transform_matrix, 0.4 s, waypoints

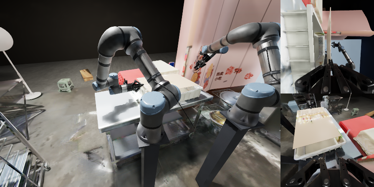R 717 -433 252, 6 64 -77, 99 -11 -1, 40. L 555 231 178, 21 -98 0, 1 0 100, 4. Camera -411 431 671, 84 -15 -51, -18 -98 0
right matrix: 0.090 0.994 0.064 0.717 0.763 -0.110 0.636 -0.433 0.640 -0.009 -0.769 0.252; gripper: 0.040
left matrix: 0.977 0.007 0.213 0.555 0.213 0.000 -0.977 0.231 -0.007 1.000 -0.002 0.178; gripper: 0.004

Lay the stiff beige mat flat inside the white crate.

right matrix: 0.090 0.994 0.064 0.717 0.763 -0.110 0.637 -0.433 0.640 -0.009 -0.769 0.252
left matrix: 0.975 0.055 0.214 0.573 0.221 -0.273 -0.936 0.164 0.006 0.960 -0.278 0.171; gripper: 0.000
